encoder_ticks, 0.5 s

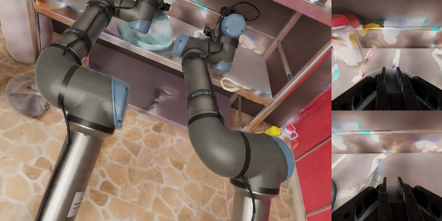R joints -72 -140 -37 -39 76 9, 997 -125 547, 82 2 -57, 3 -100 1, 27. L joints -86 -143 -30 -40 88 0, 1014 181 562, 83 2 -56, 3 -100 1, 26. Camera -5 9 998, 70 -5 -72, 24 -92 30
1233,452,1626,1607,2918,2148,27,1072,417,1702,1588,3049,2053,26

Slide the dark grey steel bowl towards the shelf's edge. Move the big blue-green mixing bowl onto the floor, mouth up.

1243,543,1468,1676,2909,2153,27,1074,520,1525,1658,3048,2054,27
